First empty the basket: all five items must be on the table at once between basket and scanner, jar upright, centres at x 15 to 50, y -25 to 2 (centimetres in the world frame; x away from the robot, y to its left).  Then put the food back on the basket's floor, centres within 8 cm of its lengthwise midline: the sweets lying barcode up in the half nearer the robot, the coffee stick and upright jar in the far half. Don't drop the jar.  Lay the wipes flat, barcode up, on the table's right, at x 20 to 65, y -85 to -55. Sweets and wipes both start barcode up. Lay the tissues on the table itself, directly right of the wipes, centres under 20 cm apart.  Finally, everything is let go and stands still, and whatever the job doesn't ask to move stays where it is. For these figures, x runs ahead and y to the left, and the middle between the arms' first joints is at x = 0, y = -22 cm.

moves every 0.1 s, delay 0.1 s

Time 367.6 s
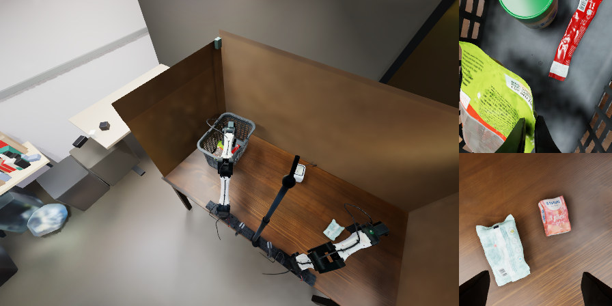C555 R681775292538591515536500407075 L497784452490597524597515481008

L505567499493493503492
L506550496495497503492
L505539496496499502492
L507534494495500500492
L509531493495501497492
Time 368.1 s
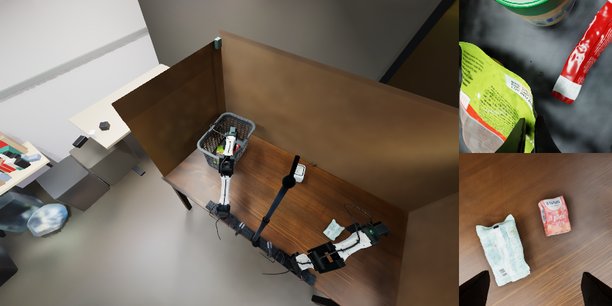C555 R681775292538591515536500407075 L496796453482596522597522487008

L509529492494501496540
L510529492494501495540
L509526493494501496528
L507524494495501497500
L505520495495501498500
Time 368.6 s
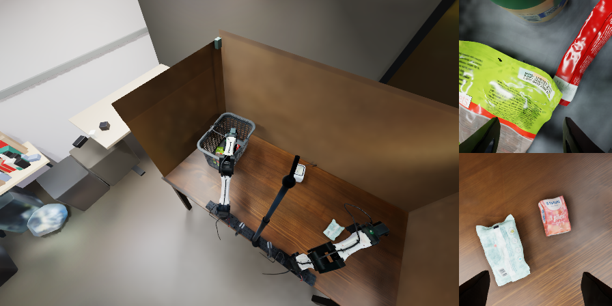C555 R681775292538591515536500407075 L498800452485597521597518486049

L503515496496501499500
L502508498
L501502499
hold
hold
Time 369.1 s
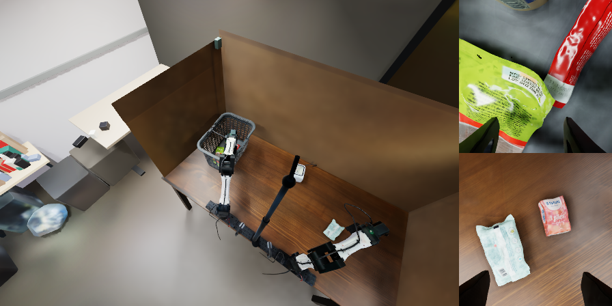C555 R681775292538591515536500407075 L499803451486597518598516485049

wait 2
L500492505503500500500
L501484509505500500500
L502472509505500500500
L502459510506500500500
L500443510507499498500
L499436508507498496500
L498430508510497493500
L497430508513497492500
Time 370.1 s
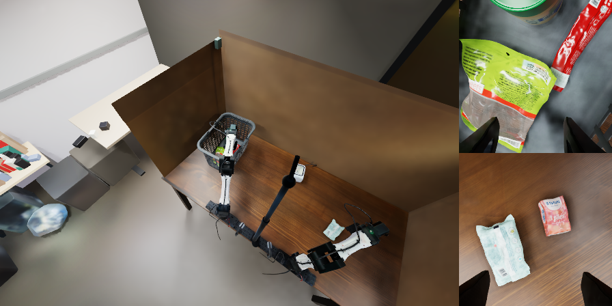C555 R681775292538591515536500407075 L499783453488597523598515486049

L493427503515496491500
L491424498517496490500
L493426498519496490500
L494425498521496490500
L496432497520497492500
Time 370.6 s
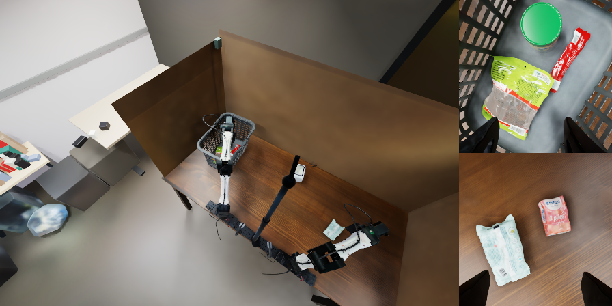C555 R681775292538591515536500407075 L496760455497592540600507493049

L496439494517497493500
L497455493512498495500
L498467494508499497500
L498475493505499498500
L498478494505499498500
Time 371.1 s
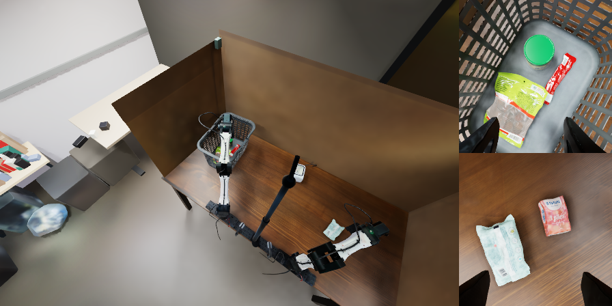C555 R681775292538591515536500407075 L496750455500586550600503495049

L497481494504499498500
L497482494504499499500
L497485495503499499500
L498488496
L499490497
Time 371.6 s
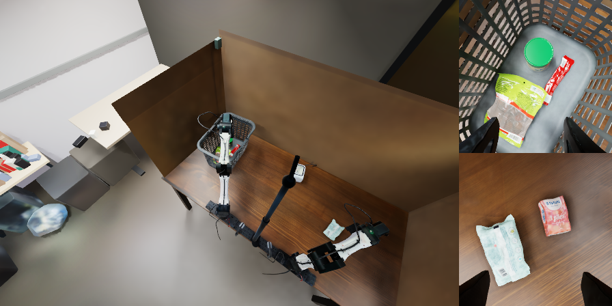C555 R681775292538591515536500407075 L496747454501585552600501496049

L499492498
L500495498
hold
hold
hold
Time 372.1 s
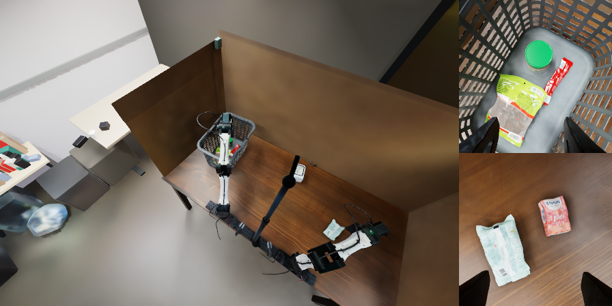C555 R681775292538591515536500407075 L496745453501584554600501496049

hold
hold
hold
hold
hold
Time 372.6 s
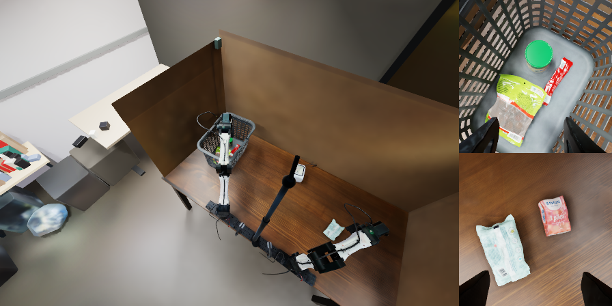C555 R681775292538591515536500407075 L496745453501584554600501496049

hold
hold
hold
hold
hold
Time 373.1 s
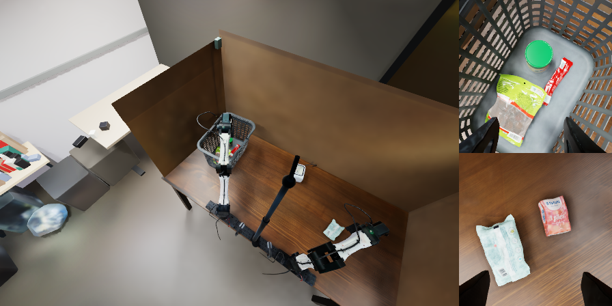C555 R681775292538591515536500407075 L496745453501584554600501496049

done
